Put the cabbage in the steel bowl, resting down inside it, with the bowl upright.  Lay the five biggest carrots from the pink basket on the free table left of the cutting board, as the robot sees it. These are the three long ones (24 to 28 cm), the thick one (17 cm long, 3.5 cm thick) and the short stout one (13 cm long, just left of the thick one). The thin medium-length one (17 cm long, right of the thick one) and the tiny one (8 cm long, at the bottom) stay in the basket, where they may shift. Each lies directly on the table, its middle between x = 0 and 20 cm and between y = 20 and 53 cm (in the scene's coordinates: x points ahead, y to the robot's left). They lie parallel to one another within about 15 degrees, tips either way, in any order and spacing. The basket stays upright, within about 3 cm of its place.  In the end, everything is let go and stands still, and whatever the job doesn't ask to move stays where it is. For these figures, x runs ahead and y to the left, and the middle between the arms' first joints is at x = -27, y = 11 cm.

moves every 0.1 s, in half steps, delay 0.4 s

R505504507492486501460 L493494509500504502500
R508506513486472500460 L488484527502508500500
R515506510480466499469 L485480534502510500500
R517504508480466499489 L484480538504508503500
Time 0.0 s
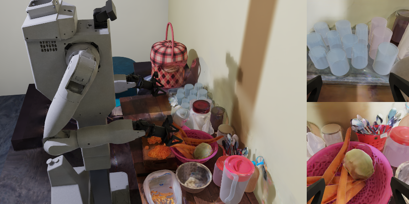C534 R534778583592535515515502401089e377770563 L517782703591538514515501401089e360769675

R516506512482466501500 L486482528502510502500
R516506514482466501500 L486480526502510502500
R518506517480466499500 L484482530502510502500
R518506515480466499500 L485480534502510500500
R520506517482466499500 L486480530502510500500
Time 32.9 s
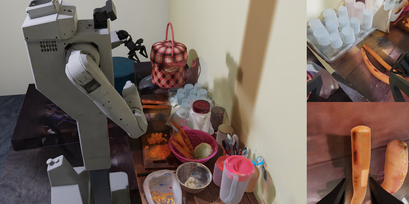C534 R475821709524592532486470594031e470765584 L481754756565558451440499420089e350744736

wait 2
R492458483
R485416466
R505410452510514501540
R545432436514530502540
R555464423510532503540
R547476428508528503525
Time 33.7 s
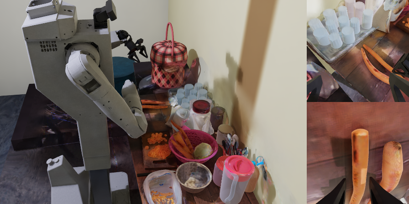C534 R472816708523592532485471595031e470765582 L481754756565558451440499420089e350744736

R532480442508524503513e484508443
R530474446508524503500e481508447
R532470444509524505500
R534472446508522503500
R539476441508524503500
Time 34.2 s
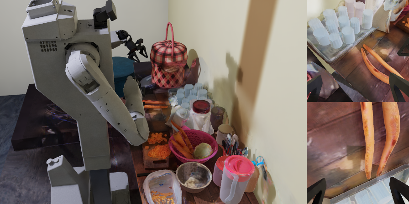C534 R482800694529589535506461592088e472764568 L481754756565558451440499420089e350744736

R537476441507526505500
R532474444507524505500
R532476446508524503500
R534472444510526503500
R532474446508524503500
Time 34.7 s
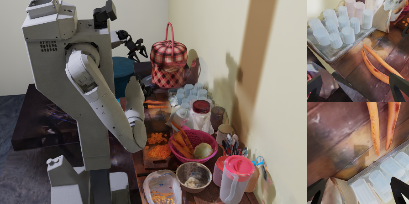C534 R491792682534587537525454585089e470765556 L481754756565558451440499420089e350744736

R534476444507524505500
R534474442509524505500
R534474444508524503500
R532478444508524503500
R534478444509526505500
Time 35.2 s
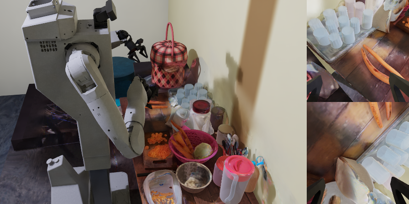C534 R500784670540584536544448573089e467764546 L481754756565558451440499420089e350744736

R532482448509522505500
R532488444508524503500e462508472
R534488442510526503500e452514479
R523494453507522505500
R523500451507522507500
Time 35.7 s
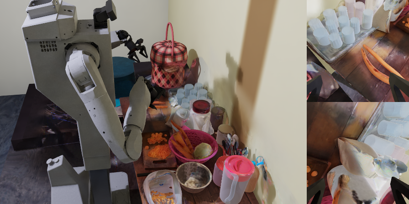C534 R510776657544583534560444557089e464763538 L481754756565558451440499420089e350744736

R532496444511526506500e451514489
R538490449508524501500e445520500
R525506451507524505500
R518510456511526508500
R524504459509522505500e445522514
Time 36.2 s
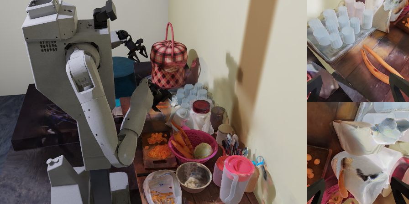C534 R519773645548582531572443539089e456765533 L481754756565558451440499420089e350744736

R533506454510524503500e437528529
R527514455513528506500
R508520473509518507500
R519518466509520505500e445524543
R535518450511530506500e434530563
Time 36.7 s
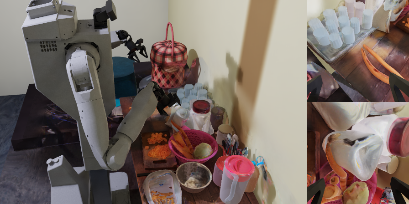C534 R530771631554580526579441517089e445768533 L481754756565558451440499420089e350744736

R527512465510526503500e442528567
R511528477511520508500
R521530467513526508500
R528518460508524503500e459516563
R525524463508522503500e454516580
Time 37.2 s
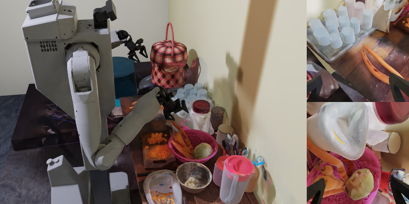C534 R538773619558579520581442494089e433774542 L481754756565558451440499420089e350744736

R525532469515526506500e455516593
R515532480511520506500
R520530473509520505500
R530532458510526503500e483504576
R530530458508524503500e482502584
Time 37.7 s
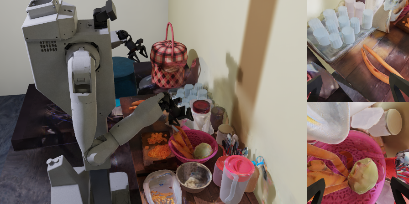C534 R544778610559579516580446472089e425777555 L481754756565558451440499420089e350744736

R526534473512524504500e486500585
R521542481513524506500
R522538475511522506500
R515520478506512503500
R512514484504510501500
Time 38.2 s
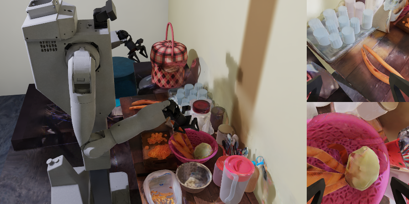C534 R551785600559580510574451453089e420779570 L481754756565558451440499420089e350744736

R514512484504512501500e504498527
R514514486506512501500e506498531
R514512488504510501500
R511510492504506501500
R510508489504506501500
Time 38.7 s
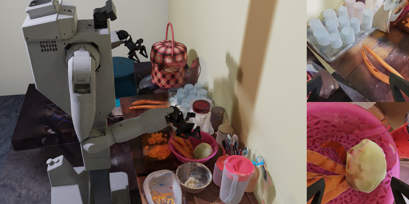C534 R555793595558581507568457441089e420778579 L481754756565558451440499420089e350744736

R510506489502508500500
R509506491502508500500
R509506493504506501500
R507504493
R503500494
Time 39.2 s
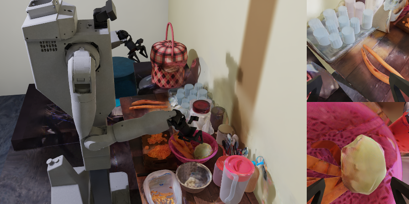C534 R557797592557582506564460435089e421778583 L481754756565558451440499420089e350744736

hold
hold
hold
R516514500
R532528501500500502500
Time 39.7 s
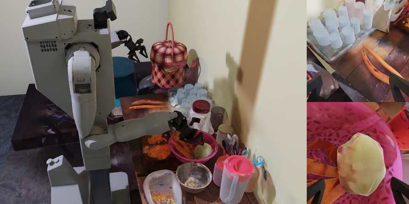C534 R558798590557582505562461432089e422778585 L481754756565558451440499420089e350744736

R536532501
R534524501
R524520501e520500491
R516518502e514500486
R512516500
R513516496
R512518500
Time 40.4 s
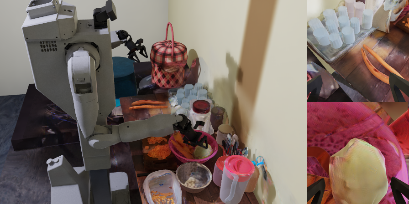C534 R565804591557582505562462432089e427777586 L481754756565558451440499420089e350744736

R510520503
R506514501
R501510496e502502488
R499506496500498502460e502502488
R499506496500498502460
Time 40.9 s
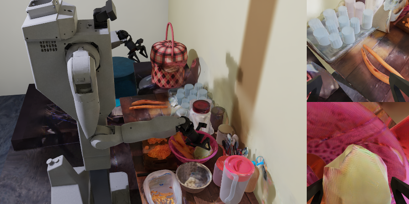C534 R568808591557582505562461432090e430777585 L481754756565558451440499420089e350744736

R501504496498500500460
R498504498498500500460
R498504500500500500460
R500480498
R500454498
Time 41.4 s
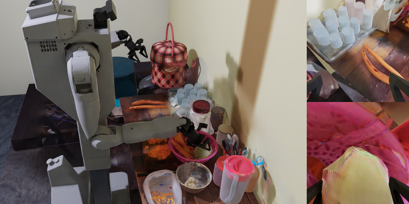C534 R569808591557582506562462432085e430777584 L481754756565558451440499420089e350744736

R499424492497496504490
R502402488497490506490
R504386458497484506490
R502380432495482507490e554494431
R494414412492480511490e545492436
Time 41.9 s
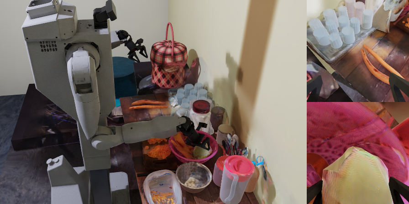C534 R567806591554584507564464432085e431777582 L481754756565558451440499420089e350744736

R491446420494480511490
R488470454496482512490
R485480447497484510490
R485480435497484510490
R478482426498482512490
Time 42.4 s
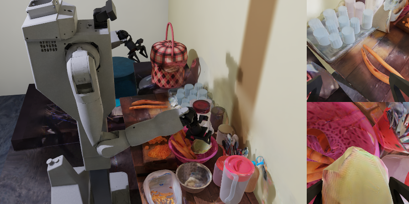C534 R563787580540591513578473444085e440776567 L481754756565558451440499420089e350744736

R492484444497490506490
R489488448497490506490e505478408
R479490447498484512490e504464373
R471490431496480516490e502448343
R480488416492486511490e500446355
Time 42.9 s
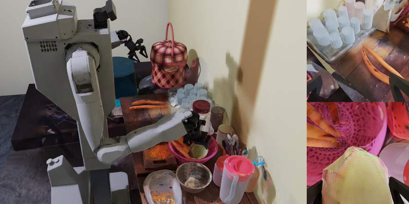C534 R557785566526595517589483458085e444774551 L481754756565558451440499420089e350744736

R481486421492486511490e500444369
R479488434496486512490e500446387
R481492447497488510490e499450407
R486492456495492505490e499456425
R495490467496494501490
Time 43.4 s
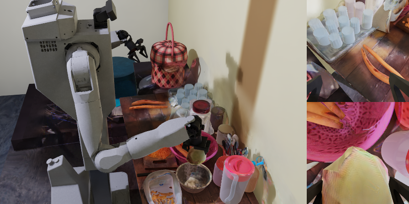C534 R554784556516597518594491467084e444768531 L481754756565558451440499420089e350744736

R497490479500494502490
R496492485e503464450
R493492489500496502490e503454440
R495490475496496501490e503452438
R500484472496498499490
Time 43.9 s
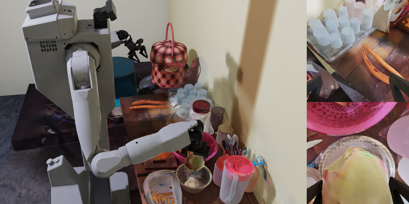C534 R550784546508598516597496474084e444758513 L481754756565558451440499420089e350744736

R502488484
R500492500e504476474
R499494506e505480479
R501490496
R509484495
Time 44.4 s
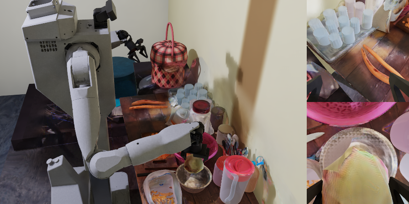C534 R549783542505599516597499477084e444751503 L481754756565558451440499420089e350744736

R506488499
R503492505
R502496502
hold
hold
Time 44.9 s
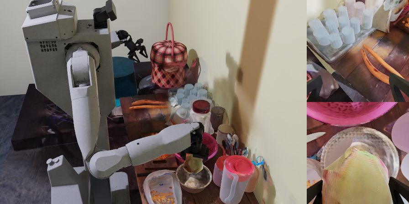C534 R548784542504598517597499478084e444749501 L481754756565558451440499420089e350744736

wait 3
R502528498
R505560497
R500566498e497492490
R493572503e498488486
R488566496499498506490
R504552484
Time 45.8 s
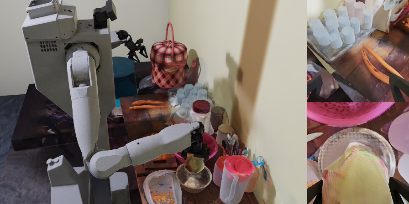C534 R550785542507598516597497477084e445749501 L481754756565558451440499420089e350744736

R501534494
R495532505e501496496
R495536507e501494494
R494532499
R501522492
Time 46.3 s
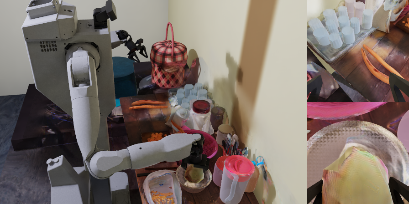C534 R550799541506599516597498477084e444748500 L481754756565558451440499420089e350744736

R503516496
R498518500
R498518502
R495522503
R495524503
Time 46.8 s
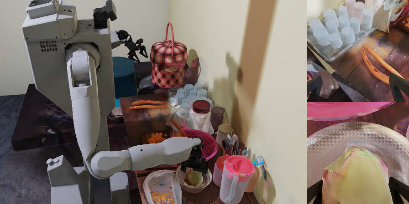C534 R550806542505599516597499478084e444749501 L481754756565558451440499420089e350744736

R495516503
R495510503500500502514e501496496
R496506501500500500507e501496494
R498502502500498500506
hold
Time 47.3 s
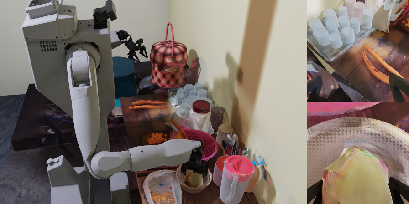C534 R550809541505598517597499478084e444750502 L481754756565558451440499420089e350744736

R496506497
R496508499
R496506501
R496504501
hold
